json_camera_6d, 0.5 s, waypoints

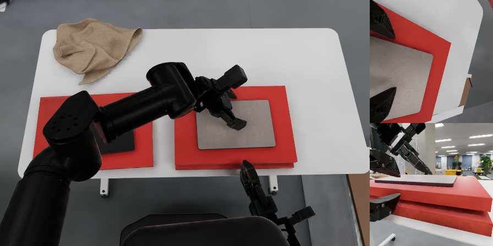R 182 131 818, -28 -81 52, 5 52 85, 37. L 197 -37 885, 69 19 69, 23 85 -47, 95. Camera 884, 2 -33 -95
{"right": {"position": [0.182, 0.131, 0.818], "rotation": [0.960, -0.259, 0.108, 0.045, 0.524, 0.850], "gripper": 0.037}, "left": {"position": [0.197, -0.037, 0.885], "rotation": [0.680, -0.488, -0.547, 0.234, 0.852, -0.469], "gripper": 0.095}}

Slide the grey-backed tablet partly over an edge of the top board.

{"right": {"position": [0.181, 0.131, 0.818], "rotation": [0.960, -0.258, 0.108, 0.045, 0.524, 0.850], "gripper": 0.038}, "left": {"position": [0.197, 0.014, 0.877], "rotation": [0.682, -0.491, -0.542, 0.233, 0.849, -0.475], "gripper": 0.096}}
